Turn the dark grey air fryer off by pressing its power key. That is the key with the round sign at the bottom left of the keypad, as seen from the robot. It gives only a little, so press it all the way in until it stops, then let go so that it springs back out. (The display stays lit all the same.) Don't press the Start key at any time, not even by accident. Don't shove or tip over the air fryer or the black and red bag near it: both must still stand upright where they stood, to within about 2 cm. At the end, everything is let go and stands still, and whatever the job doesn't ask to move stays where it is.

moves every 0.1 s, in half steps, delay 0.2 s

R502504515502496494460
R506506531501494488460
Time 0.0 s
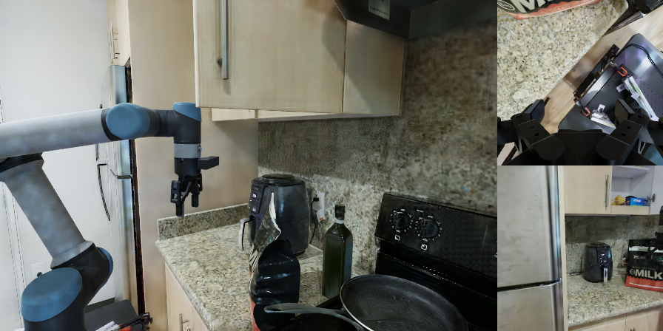C508 R456560434497600502475501403085

R509512561503486476460
R512520587504480466490
R517526613505474456460
R520532633506470450460
R522534646508468444460
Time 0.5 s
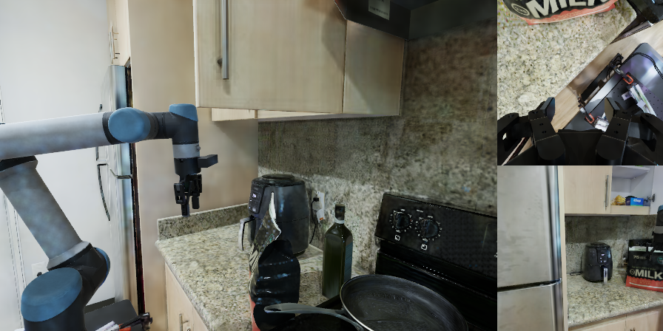C508 R457561439503600502478503402060

R526536655509466442460
R529536658507466440463
R531538659508464438476
R535540658508464438490
R538540657508464438494
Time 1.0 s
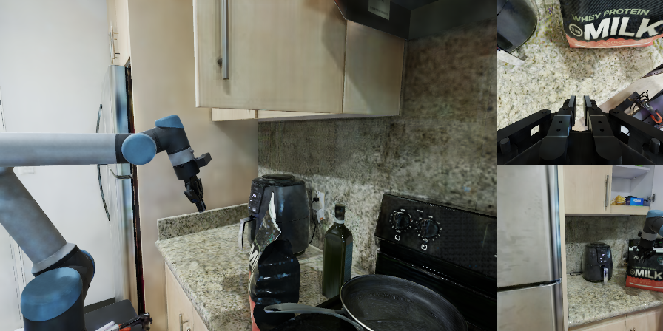C508 R462565462534594509498510401008

R543542654508464438500
R545542653507464440500
R553544649507464440500
R558544644507466440499
R565544634507466442499
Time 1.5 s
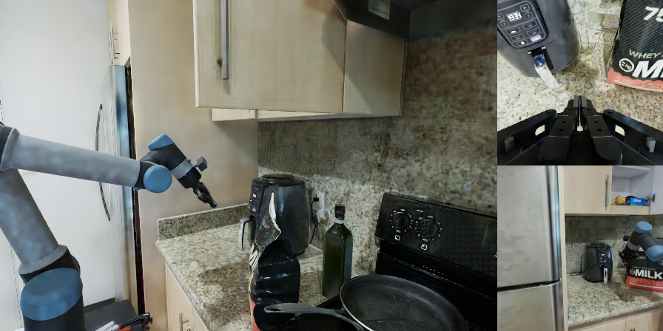C508 R470570485559577522521511403001

R570544625506468443499
R570542604505470447499
R568538589503474453499
R560534567503478461499
R552526551503482470499
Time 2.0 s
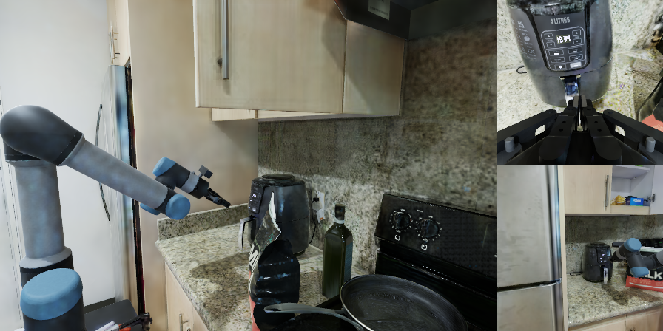C508 R480575505575555536540506408001

R536520533502488480499
R524514519501492488499
R514510510500496494499
R507506504
R504506501
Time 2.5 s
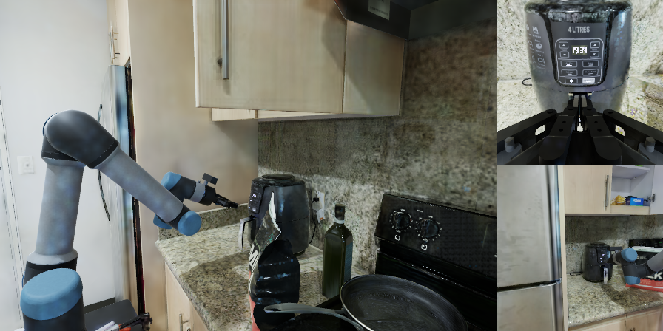C508 R487578513579543544548501412001

R502504501
R502504501
hold
hold
hold
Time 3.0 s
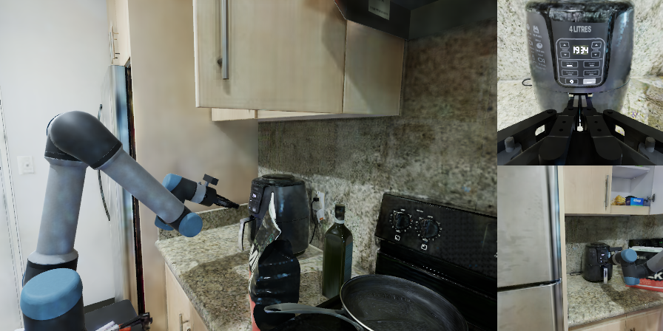C508 R488579513579542544549500413001

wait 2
R504506507
R510512515
R521522529
R530530540
R538532549
R543532554
R540526547
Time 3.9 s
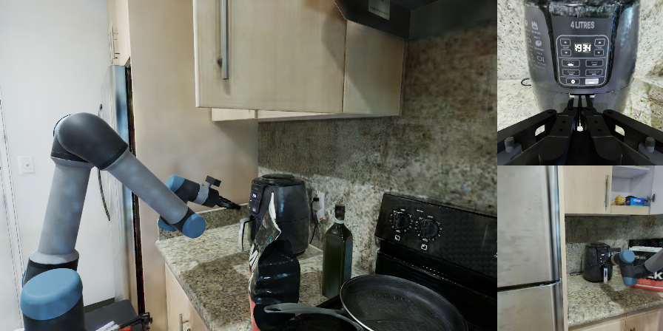C508 R490581516579543544549500413001

R538518542
R525512528
R515506519
R507504510
R502502507
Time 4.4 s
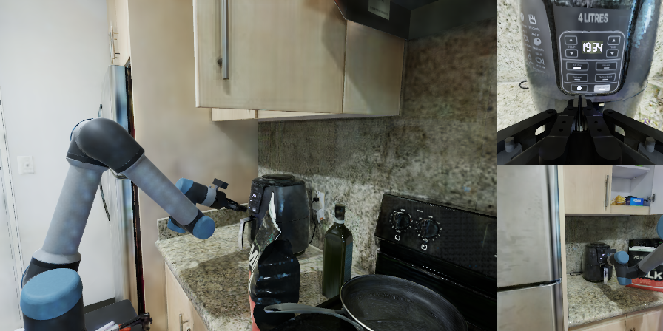C508 R497585522579543544548500413001

R499502504
R497502503
hold
hold
hold
hold
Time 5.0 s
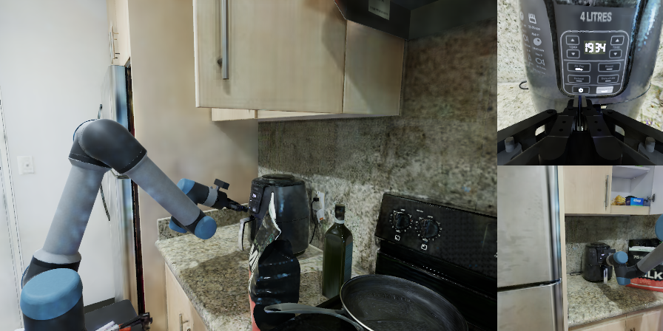C508 R497585523579543544549500413001

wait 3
R502498501
R504498501
R504498501
R506498502
R508498502
R506498502
R508500502
R508500502
R508500502
R508500502
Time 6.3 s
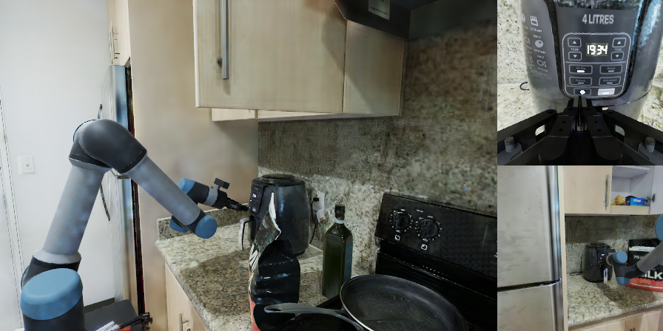C508 R497585524579542544549500413001

R508500502
R508502500
R508502500
R508502500
R508500500
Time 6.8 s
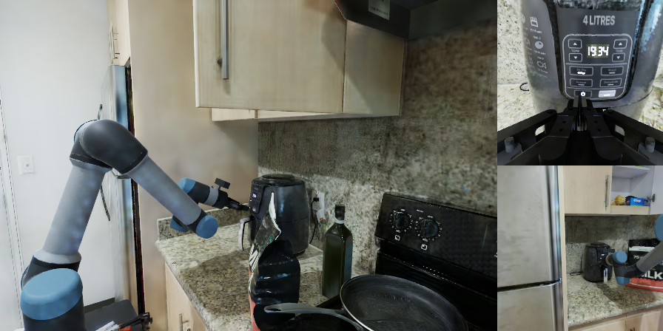C508 R498585524579542544549500413001

R510500501
R510500501
R510500501
R508502502
R508502502
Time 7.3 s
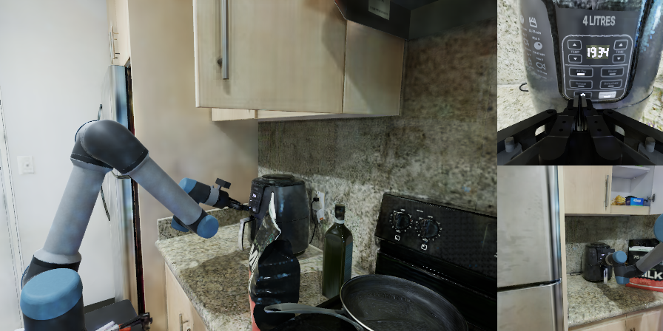C508 R499585525579542544549500413001

R508502502
R508502500
R500500500
hold
R498500499
R497500497
hold
R481498488500500500540
R463496477500500500540
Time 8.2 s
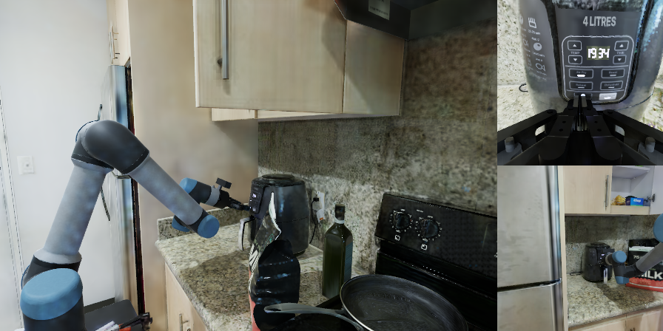C508 R499585525579542544548500413001

R436484463500500500540
R416474451500500500540
R404462443500500500540
R399454439500500500540
R409456447500500500540
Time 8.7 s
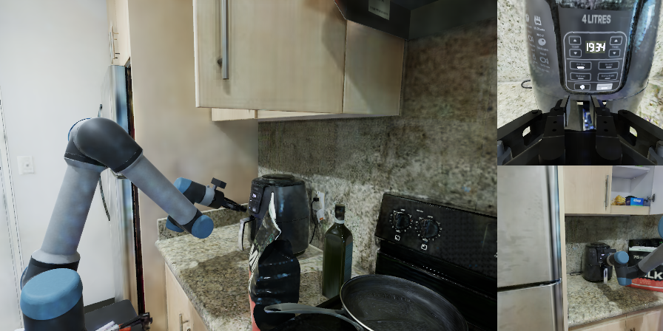C508 R493584521579543544548500413032

R424462455500500500540
R447474468500500500536
R466484480500500500523
R481490488500500500510
R490494493
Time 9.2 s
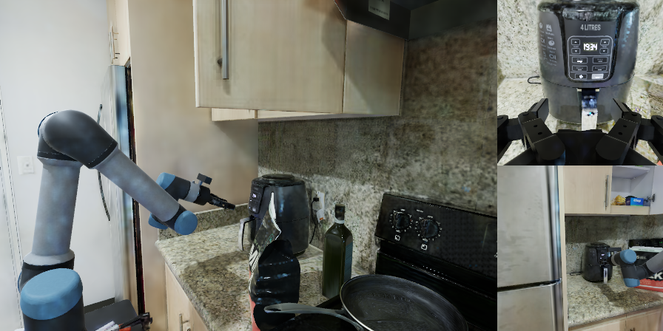C508 R481578514579542544548500413077

R495498496
hold
hold
hold
hold
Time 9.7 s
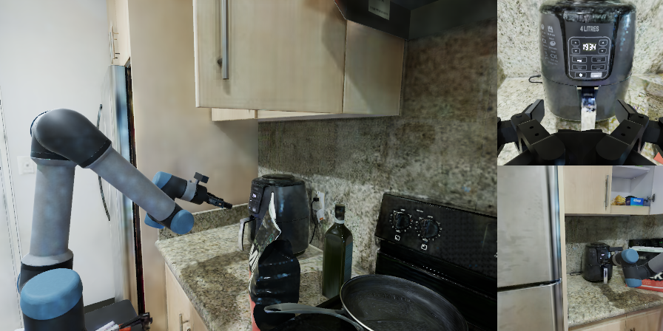C508 R479577513579542544548500413085

hold
hold
hold
hold
hold
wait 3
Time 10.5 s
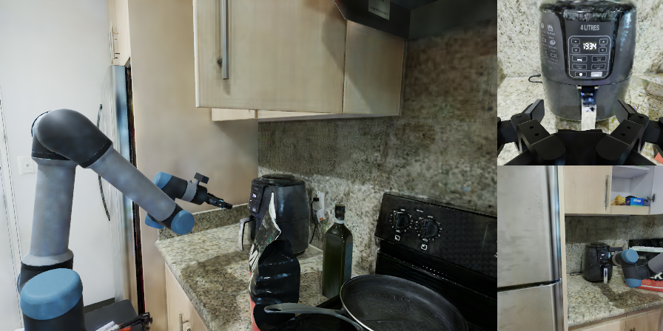C508 R479577513579543544548500413085

hold
hold
hold
hold
hold
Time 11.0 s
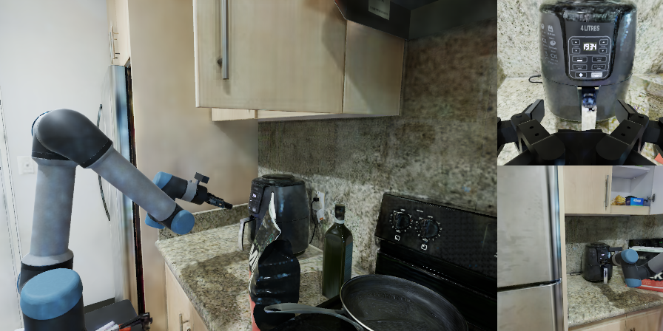C508 R479577513579542544549500413085

done
